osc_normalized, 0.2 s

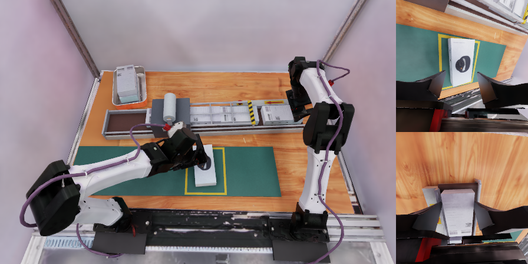R 468 -358 67, 3 -44 -90, -100 -8 1, 85. L 217 56 88, 53 -34 -78, 11 -88 46, 86. Camera -111 20 855, 50 4 -86, 5 -100 -2

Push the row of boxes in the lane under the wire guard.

[0.000, -0.102, 0.012, 0.121, 0.010, -0.009, -1.00, 0.000, 0.000, 0.000, 0.000, 0.000, 0.000, -1.00]
